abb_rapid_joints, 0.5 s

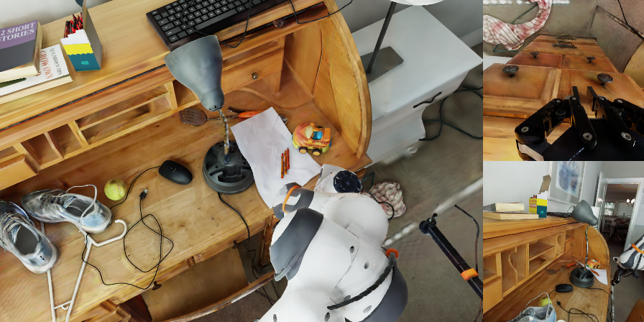R joints -66 49 18 -114 -7 170 -61, 443 -439 88, 24 -1 -97, -21 97 -6, 20. Camera 32 -61 1311, 46 -16 -87, -33 -94 0
MoveAbsJ [-65.6,48.7,17.6,-113.6,-7.2,170.2,-61.2], vmax, fine, tool0;
g_MoveTo 20.1;

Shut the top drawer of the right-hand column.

MoveAbsJ [-66.1,50.2,18.0,-112.4,-6.1,173.0,-60.3], vmax, fine, tool0;
g_MoveTo 20.2;
